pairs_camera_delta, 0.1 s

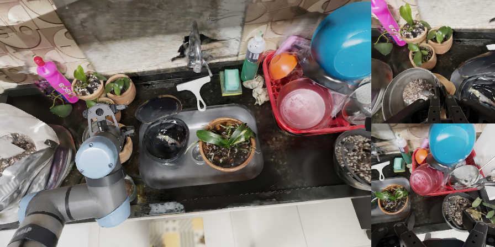R 418 -2 499, 10 -4 99, 100 -1 -10, 87. L -222 23 776, -15 -15 98, 97 -21 12, 7. Camera 895, -7 -41 -91

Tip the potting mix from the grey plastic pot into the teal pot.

R: grip=+1 | L: position x=-2 y=-9 z=-23 rotation rx=+0.1 ry=-0.1 rz=-0.1 grip=-7
